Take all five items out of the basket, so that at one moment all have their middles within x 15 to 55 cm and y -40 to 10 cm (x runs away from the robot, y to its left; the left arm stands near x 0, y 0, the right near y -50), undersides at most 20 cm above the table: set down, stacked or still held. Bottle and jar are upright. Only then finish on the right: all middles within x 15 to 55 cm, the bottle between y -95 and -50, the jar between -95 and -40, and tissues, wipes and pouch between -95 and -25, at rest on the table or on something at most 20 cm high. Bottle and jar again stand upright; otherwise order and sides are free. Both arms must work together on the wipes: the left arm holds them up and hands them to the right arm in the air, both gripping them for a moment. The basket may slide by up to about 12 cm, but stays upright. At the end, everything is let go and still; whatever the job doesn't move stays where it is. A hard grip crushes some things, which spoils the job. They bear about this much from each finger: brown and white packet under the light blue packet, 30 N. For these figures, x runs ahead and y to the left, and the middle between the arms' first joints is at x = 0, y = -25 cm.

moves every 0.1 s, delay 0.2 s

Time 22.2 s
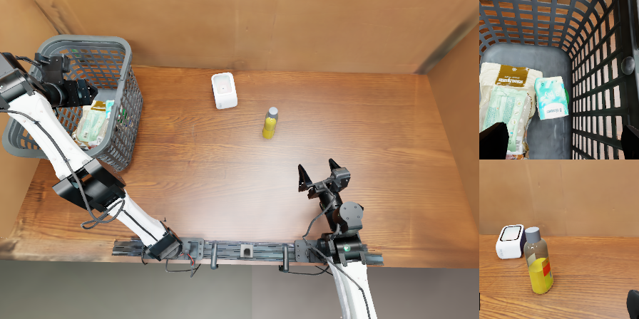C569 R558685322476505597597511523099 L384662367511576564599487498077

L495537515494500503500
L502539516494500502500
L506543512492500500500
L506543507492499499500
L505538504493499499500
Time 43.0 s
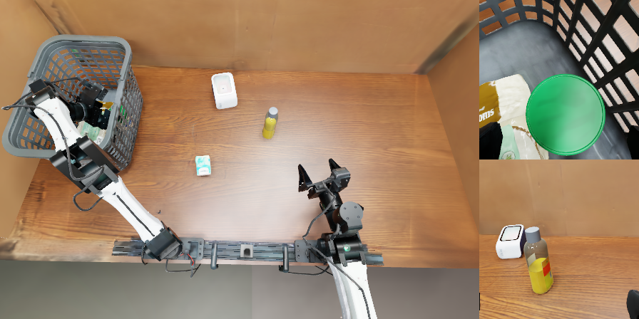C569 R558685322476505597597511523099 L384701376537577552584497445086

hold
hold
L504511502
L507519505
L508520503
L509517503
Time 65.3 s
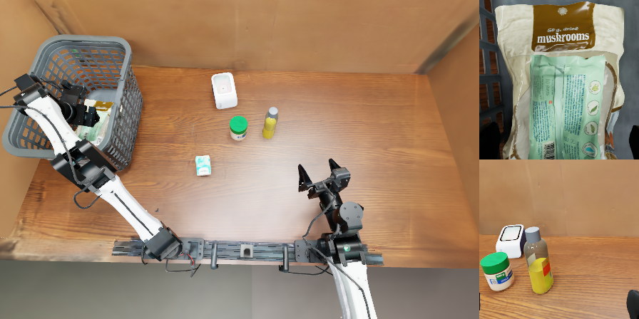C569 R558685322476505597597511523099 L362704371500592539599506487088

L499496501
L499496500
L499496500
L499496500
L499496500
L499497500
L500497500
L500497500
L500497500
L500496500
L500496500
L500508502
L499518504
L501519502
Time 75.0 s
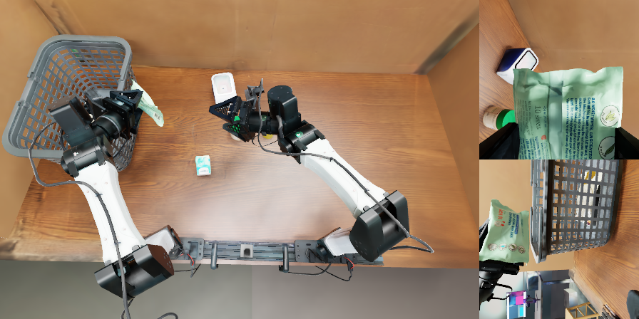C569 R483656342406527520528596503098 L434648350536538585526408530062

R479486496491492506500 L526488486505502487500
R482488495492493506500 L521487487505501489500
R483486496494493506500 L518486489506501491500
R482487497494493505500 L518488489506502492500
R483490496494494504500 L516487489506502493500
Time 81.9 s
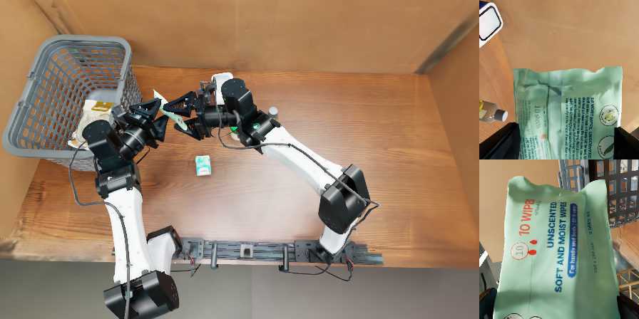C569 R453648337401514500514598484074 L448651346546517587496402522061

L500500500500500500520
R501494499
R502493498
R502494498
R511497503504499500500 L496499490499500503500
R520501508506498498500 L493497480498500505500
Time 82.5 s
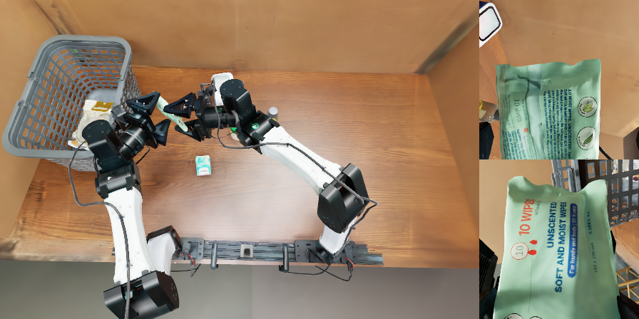C569 R453651338401516500516597483074 L448651346546517587496402521098

R529507516512496494500 L495494479498501513500
R535510521517494491500 L499491483499504521500
R535506523523492492500 L501493493499505527500
R529498523529489494500 L498495501499505530500
R524500523531488494500 L492501508497504531500
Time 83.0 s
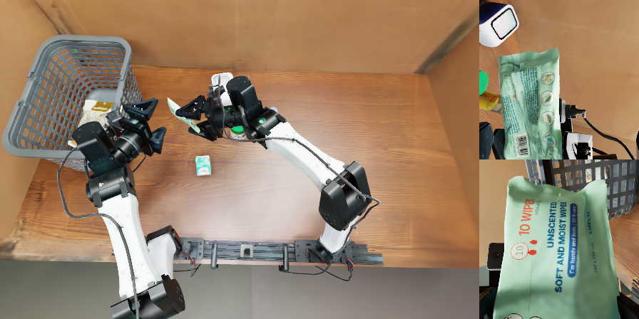C569 R461660341404529499529595487074 L447649339544527585504404528098

R522507524531487493500 L489505511496503531500
R522510525530488492500 L483505513495503532500
R522510527531488492500 L478505513494503532500
R522509528531488492500 L468506514494504531500
R522510529531489491500 L461507513493505531500
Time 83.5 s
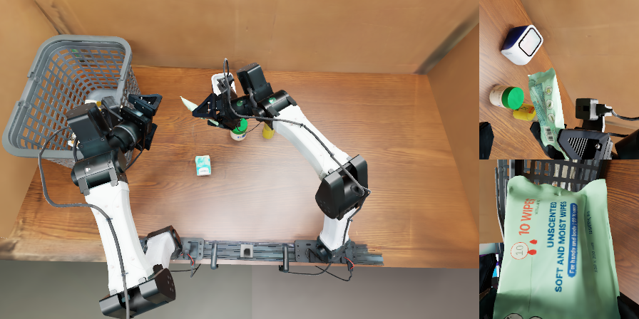C569 R471666347410544496543589513074 L446646341537544582534411532098

R522512530530490491500 L456508511493505528500
R522514530530490490500 L453508510494505526500
R521513528526492490500 L452508508494506523495
R520512526523493491500 L452510507493507521495
R518509524521494492500 L453511507493507520495
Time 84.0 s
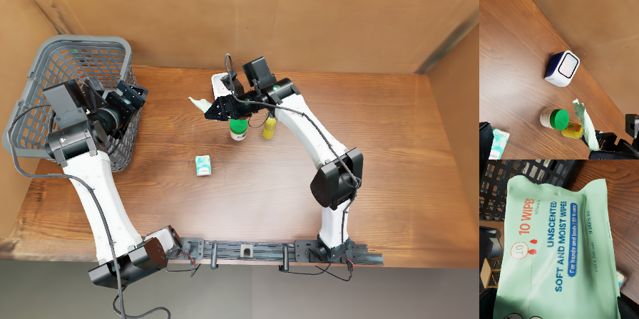C569 R479673354419559499552572546074 L432646346523560577562430536098

R519509523519494492500 L454512507493507518493
R519510523518495491500 L454513506493507517494
R519510523517495491500 L455514505492507516500
R520511523517496491500 L455517505492507515494
R520511523516496491500 L455519505491508515495
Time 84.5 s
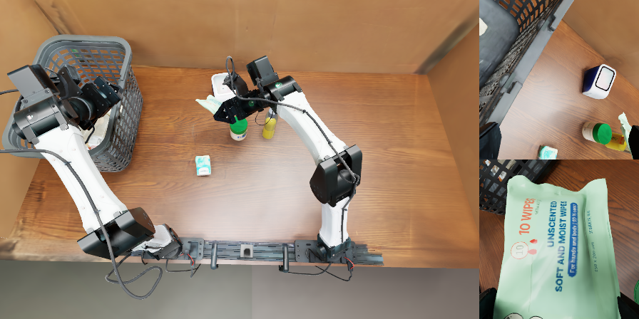C569 R486680360428569509555549568074 L412646350512569571578450536087

R521513523515496491500 L456521505491508514500
R521516522515496491500 L456524506491508514493
R522519522515496490500 L457527505490508513495
R523522519513496490500 L458528504489508512500
R524520520514496490500 L460533505489509513494
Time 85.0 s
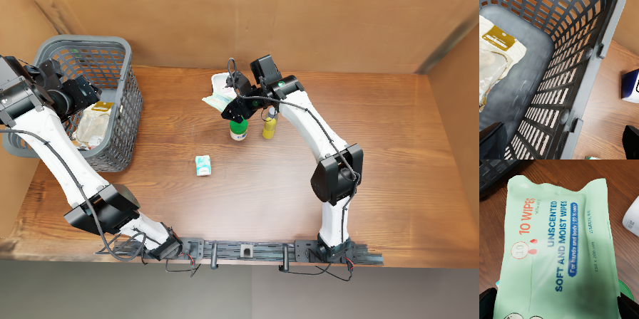C569 R491684367436574519554526580074 L394650354503576565588467534078

R525519520514496490500 L462537506489510513495
R526517519514496490500 L465539506488510513500
R520509513509498493500 L467542508488510513500
R515502508505500496500 L469545508488511513500
R510496505 L472546507488511512500
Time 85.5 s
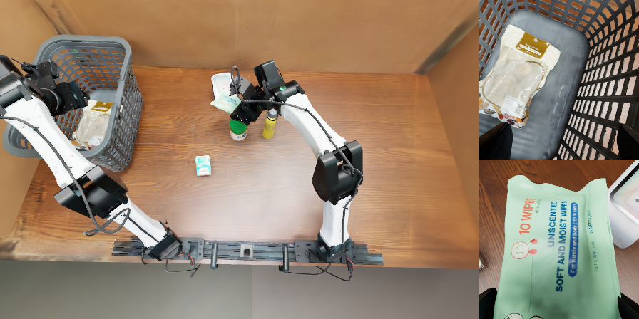C569 R498693372445578528550505586074 L381660358497582557595485527072

R508496504 L477550507488511511500
R507495503 L481554507487511511500
R507494503 L487560506485511509500
R506494503 L491565505484510507500
R504493502 L495567506485510506500
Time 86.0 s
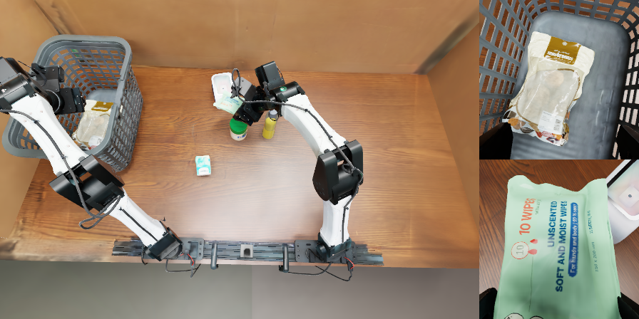C569 R500694373447579530550500587074 L370672363487585552599505516072

R501493500 L497564505486510505500
R499493499 L499552501487508503500
R499493499 L501547499489506501500
R499495499 L501543499491505501500
R499497499 L502543499491504500500
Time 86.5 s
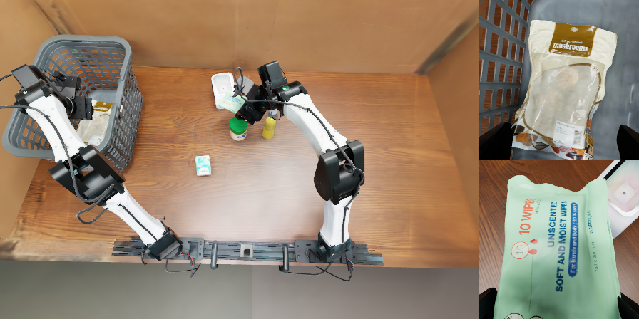C569 R501694374447579531551500586074 L368687367483588545599516506072

L504542498491504499500
L504540498492503498500
L505538498492503498500
L505536497492503498500
L505536497492503498500
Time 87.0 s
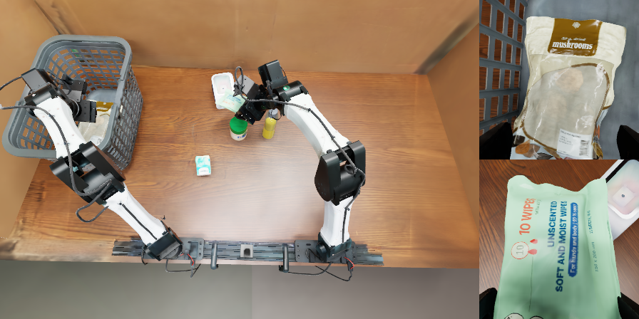C569 R501693374447579531551500586074 L367693368481588543598520502072

L505536497493503497500
L505535497493503497500
L506532496493503497500
L506529495493502497500
L506527495494502497500
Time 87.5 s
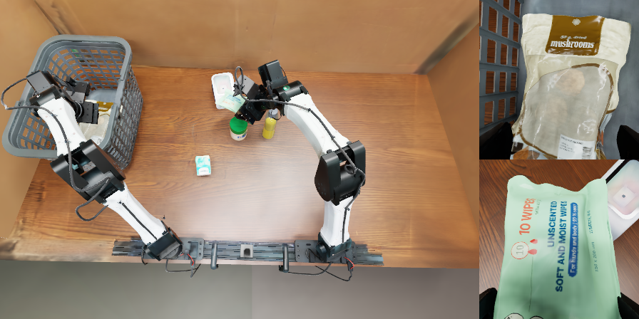C569 R501693374447579531551500586074 L366697369480589542598522500072

L506527496494502497500
L506526495494502496500
L506525495494502496500
L506522496495501497500
L505515497496501498500
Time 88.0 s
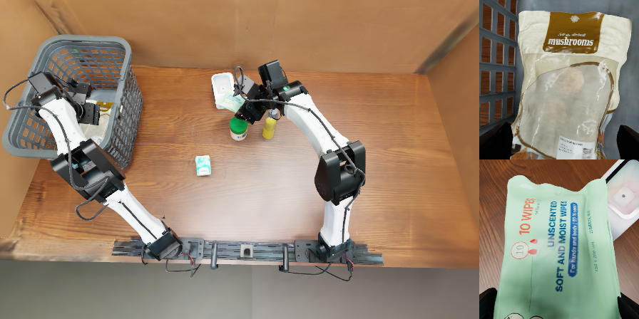C569 R501693374447579531551500586074 L366699369480589541598522499072

L503506499
hold
hold
hold
L499514499
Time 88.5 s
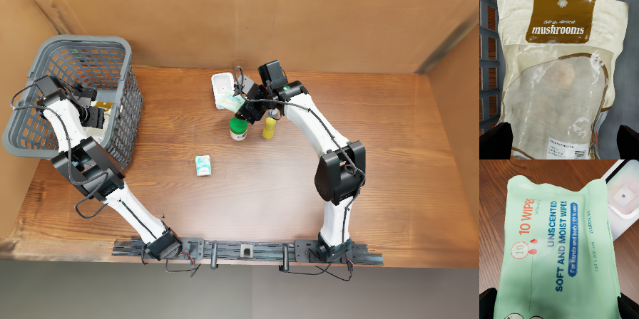C569 R501693374447579531551500586074 L368705368483591537598520497072

L499526500
L500526499
L499524501
L497521503
L497521504
L498520502
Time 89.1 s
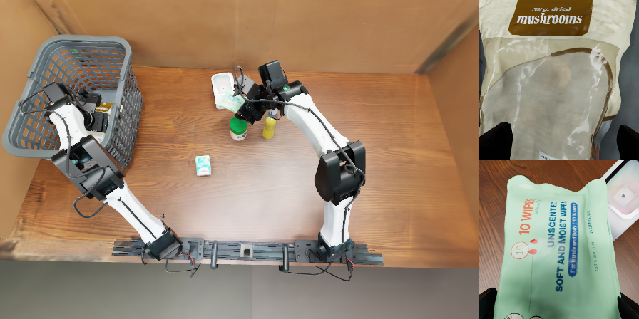C569 R501693374447579531551500586074 L368712368483592537598519497072

L499515502
L499511503
L499509503
L499510503
L499509502
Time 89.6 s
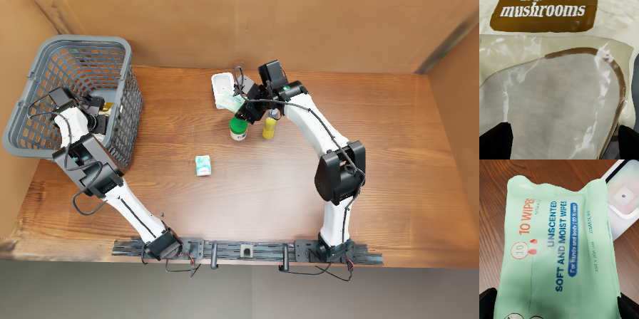C569 R501693374447579531551500586074 L367719369483592537598519497072

L499509502
L499510502
L500509502
L501508501
L501508500
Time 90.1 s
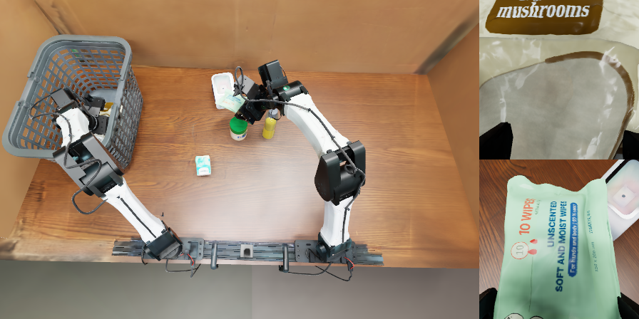C569 R501693374447579531551500586074 L367721370483591537598520497072

L501508500
L501508500
L502508500
L502507499
L502507499
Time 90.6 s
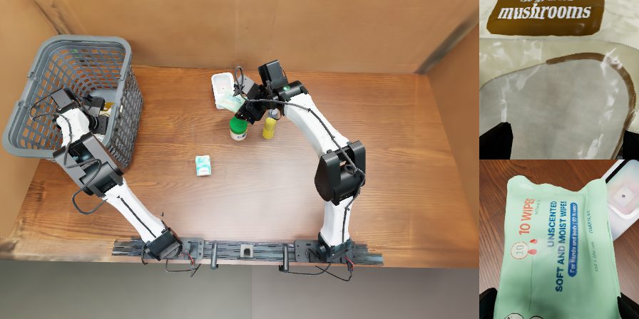C569 R501693374447579531551500586074 L366721371482591538598521497072

L502507498
L502507498
L506504498499501499495
L511502497499501499495
L515501496499501498492
L520499495499501497492
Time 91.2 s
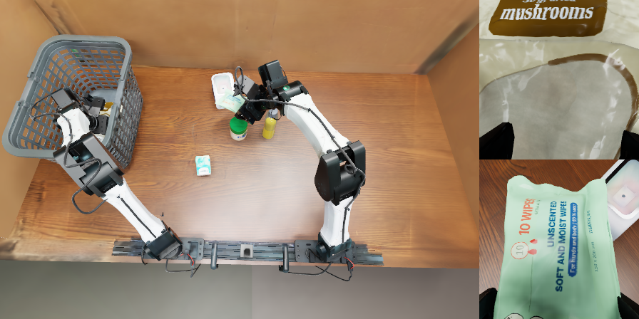C569 R501693374447579531551500586074 L366721371481591538598522497070

L521499496499501496492
L520498497499501496492
L517499498500500496492
L517499498500500496492
L515500498500501493492
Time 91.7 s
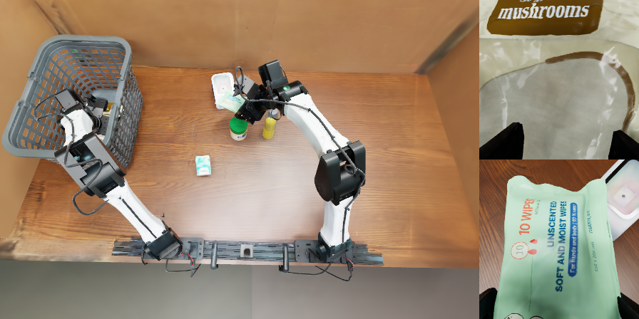C569 R501693374447579531551500586074 L368722370479590538597524497055

L513501498499503490492
L508502499500505485494
L502502501500506482500
L501504502501507480504
L501504502502508480500
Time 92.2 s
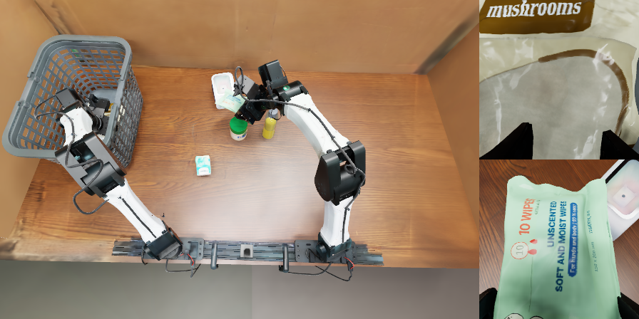C569 R501693374447579531551500586074 L371722369487593535598516494044

L501504502503507484500
L499502502503505488500
L498500501503503493495
L497500501503501496495
L499500500502501497492
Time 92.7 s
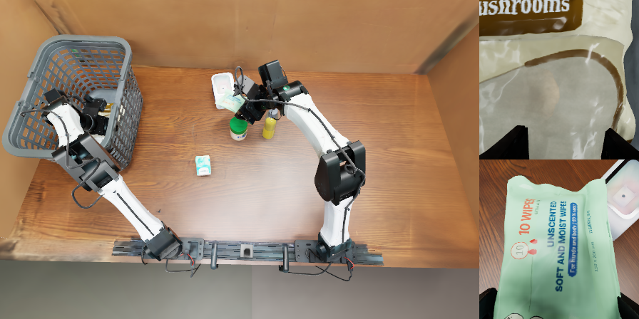C569 R501693374447579531551500586074 L371724370509594533599496486046

L500500499502500497492
L500500499502500497492
L500500500501500497495
L500501499501500497495
L499500500502500498506
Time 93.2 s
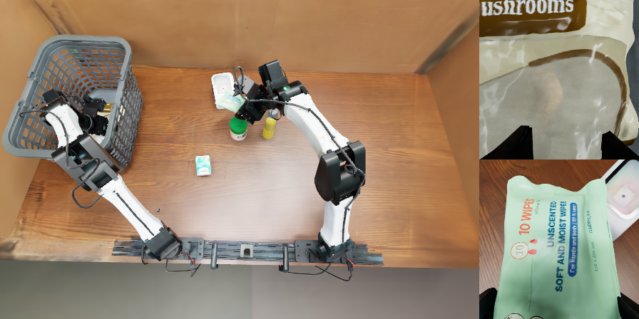C569 R501693374447579531551500586074 L371724370510594534599495485042

hold
hold
hold
L501497499
L501493499
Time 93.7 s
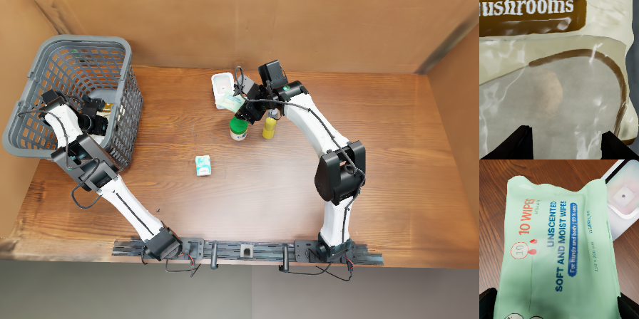C569 R501693374447579531551500586074 L371724370511593534599494485042

L500488499
L499483500
L498471499503498501500
L496460500505497504500
L496446499507496506500
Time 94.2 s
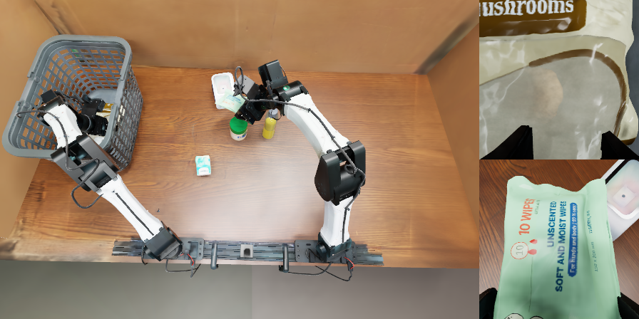C569 R501693374447579531551500586074 L372723369514593534598491485042

L495432497509495507500
L494420497511494509500
L493426499511494509500
L496426498511494509500
L498428496511494508500
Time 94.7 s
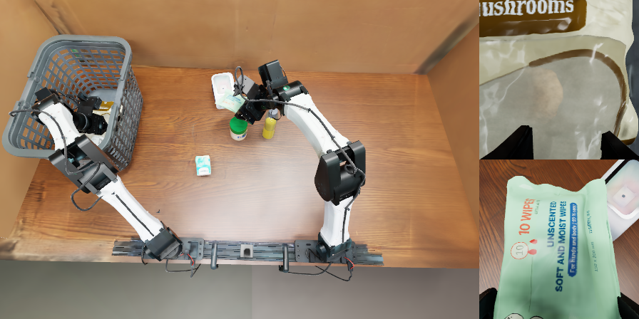C569 R501693374447579531551500586074 L371715367512593536599492487042

L499424494511494508500
L499417493512494510500
L499429495511495509500
L499427495512494510500
L500426493512494509500
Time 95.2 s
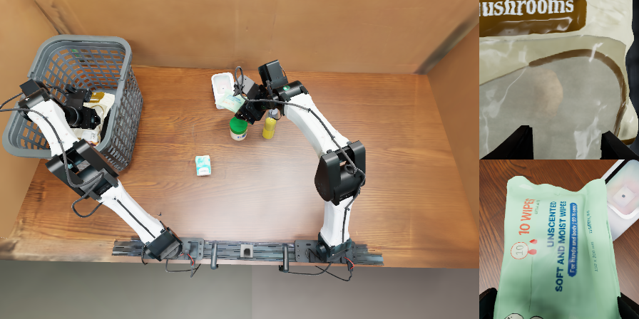C569 R501693374447579531551500586074 L371703366508591541599496491042

L502420491513493510500
L502429492511495509500
L503426492512495510500
L503425492512494510500
L504416490514494511500
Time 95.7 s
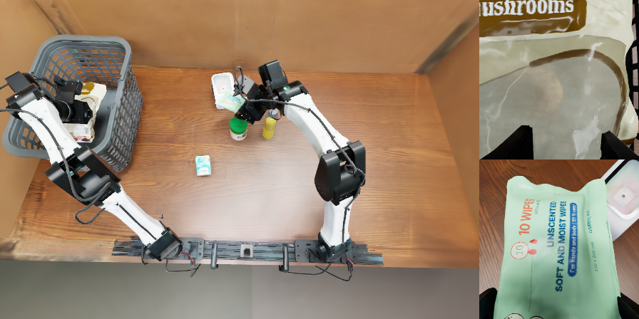C569 R501693374447579531551500586074 L372688364501588548600501495042

L503422492513494511500
L505419490514494512500
L507420489514494511500
L506430490512495510500
L509425488512495511500
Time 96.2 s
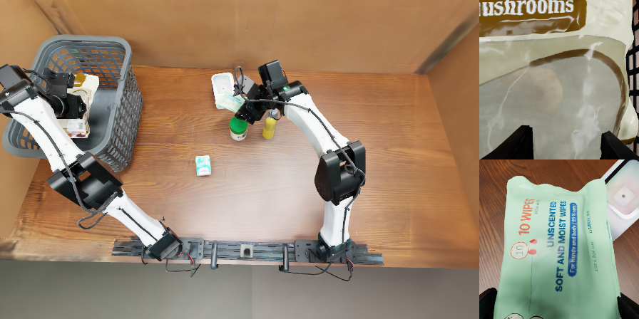C569 R501693374447579531551500586074 L373676363496585553600505499042

L513422486513495511500
L512429487512496510500
L514425486513496511500
L520424485512496511500
L526422483512496511500
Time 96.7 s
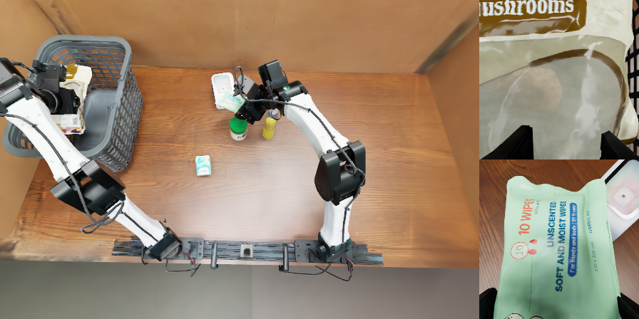C569 R501693374447579531551500586074 L375664361492581558600508503042

L521430484511496511500
L524430484512497511500
L530436481510497510500
L538437479509498509500
L543436477509499509500
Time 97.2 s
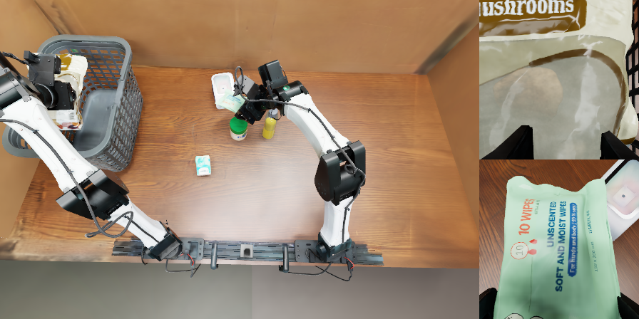C569 R501693374447579531551500586074 L380652358489578562599510505042

L545442476508500509500
L547450475507500508500
L547458475506501507500
L548471474504501505500
L546482475502501504500
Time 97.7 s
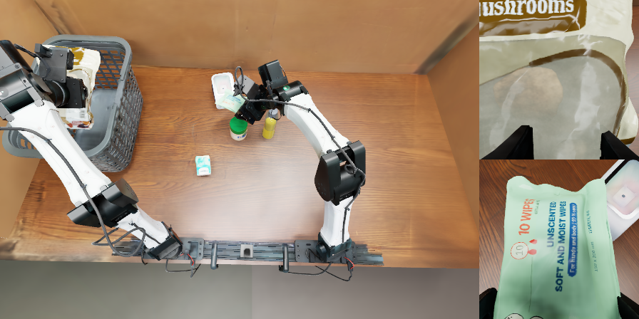C569 R501693374447579531551500586074 L394642353490577563599512501042

L545487475501502503500
L542490476501502503500
L540493476501502503500
L539496476501502503500
L537499477501502503500
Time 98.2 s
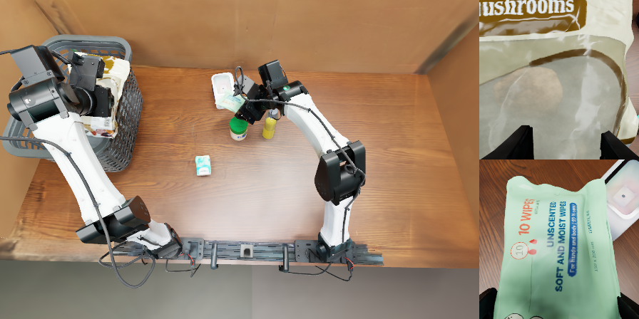C569 R501693374447579531551500586074 L414643347498580560599509491042

L534501479502502503500
L532503480502502503500
L529506481502502503500
L527509481502503502500
L525510482502503502500
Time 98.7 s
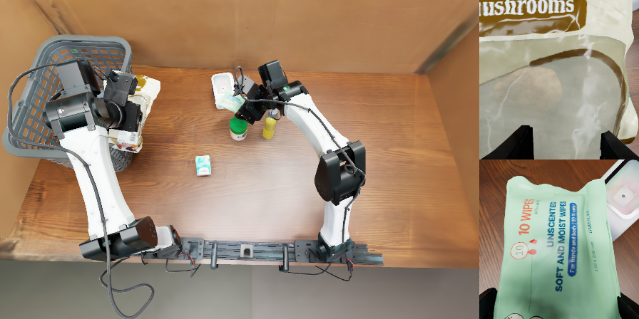C569 R501693374447579531551500586074 L429653341506585552598505481042

L525511483502503502500
L525512484503503502500
L523513484503503502500
L523513484503504503500
L523514486503505503500
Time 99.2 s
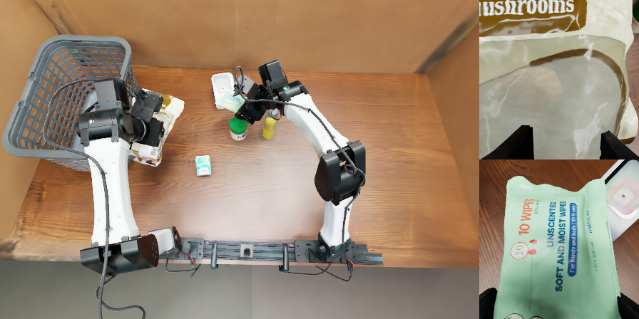C569 R501693374447579531551500586074 L441666336513589543596500471041

L522514487503505502500
L522514487503505502500
L524513488504506502500
L524512488504506502500
L525511489504506502500
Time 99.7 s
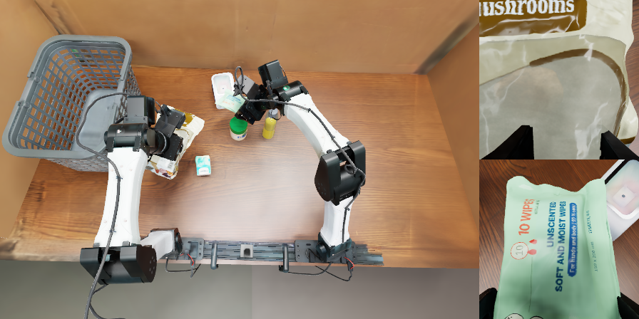C569 R501693374447579531551500586074 L453680331519592535592496460041

L526511489504507502500
L527510491505507501500
L528509491506507501500
L529507491506508501500
L529506491506508501500
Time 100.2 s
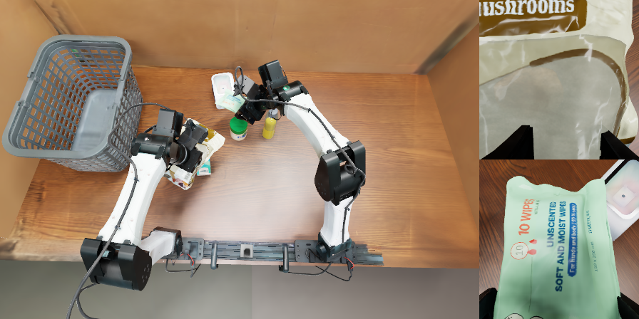C569 R501693374447579531551500586074 L466692326524593526584494447041

R506498502 L530505493506508500500
R513496504 L532506494505509500500
R519493505 L532507494504509500500
R526486512502501500500 L533508494504509501500
R529477517504501500500 L534507494505509500500
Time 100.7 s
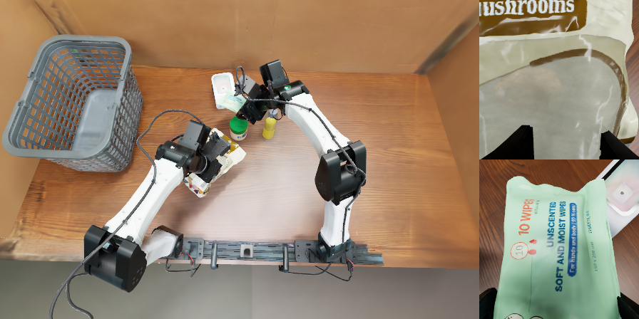C569 R503693374447579531551501586074 L481700321529594521573492433041

R530470522506501500500 L534506495505509500500
R527468526508502499500 L534506495505509500500
R524472528507503498500 L535505495505509500500
R522478529506504497500 L535505496505509499500
R523487533505506496500 L536505497505509499500
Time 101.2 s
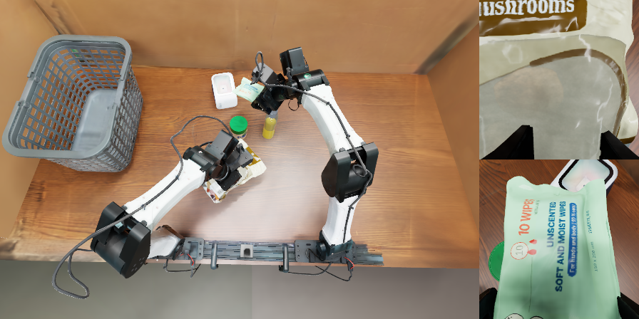C569 R516683381450579537556497583074 L496708316532594513559491420041

R525497536503509494500 L537505497505510498500
R526501537503510494500 L538503498506510498500
R526504533503512494500 L539502501507510497500
R527507528502513495500 L542501503508510496500
R526509525501514496500 L543499505508510495500
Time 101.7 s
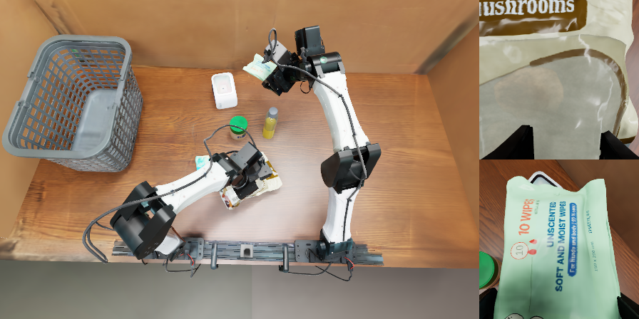C569 R524672391456576548562487578074 L509717311531595505546489412041

R531519518500518497500 L539501506508509495500
R537529513499520498500 L536503507508508494500
R540541496495520499500 L528499508508506495500
R540536486495519501500 L521494508507504495500
R536527481497517502500 L516492507506503495500
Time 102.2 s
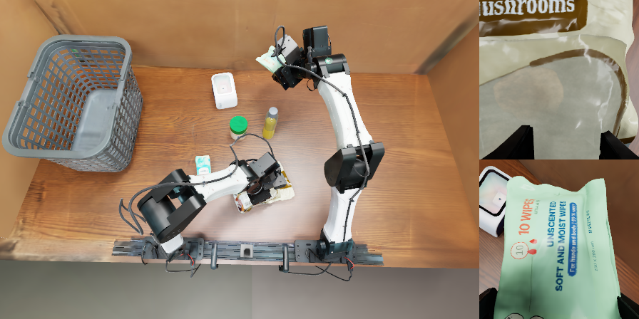C569 R535675398469574559574480564074 L522729307531595501534490406041

R531525480498515503500 L514493506505502495500
R529529479497514503500 L512495505505502496500
R527535478495513503500 L510495504504502497506
R526538477495512504500 L509498503504502497514
R526538477495512504500 L508500502504502497505
